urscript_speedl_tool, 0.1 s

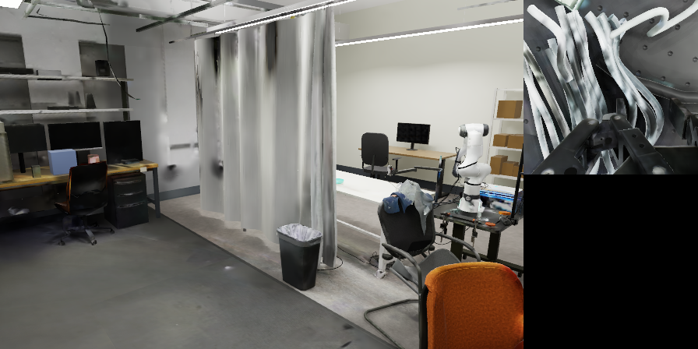R 1817 935 3064, -10 98 -14, -80 0 59, 46. Camera 967, 0 22 98, 100 0 0

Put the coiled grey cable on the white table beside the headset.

speedl(in_tool([0.000, 0.000, 0.000, 0.00, 0.00, 0.00]), a=5)
rq_move(121)
